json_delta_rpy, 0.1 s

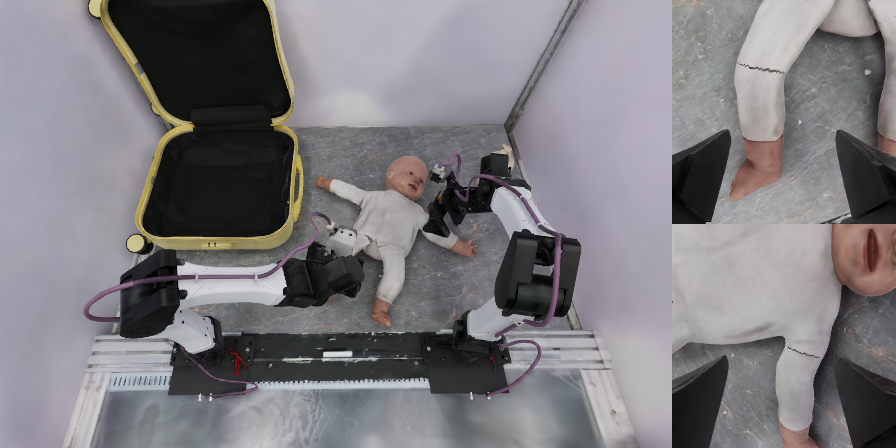R 323 -254 110, 35 67 -65, 84 -53 -9, 87. L 174 0 90, 69 -27 -67, -36 -93 1, 82. Camera -181 -8 937, 50 1 -86, 0 -100 -1

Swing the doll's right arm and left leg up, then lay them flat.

{"right": {"position": {"x": 7.0, "y": 10.1, "z": 3.1}, "rotation": {"roll": -0.8, "pitch": 0.6, "yaw": -0.3}, "grip": 1.00}, "left": {"position": {"x": -1.8, "y": -6.8, "z": 1.6}, "rotation": {"roll": -0.1, "pitch": -0.2, "yaw": -0.2}}}
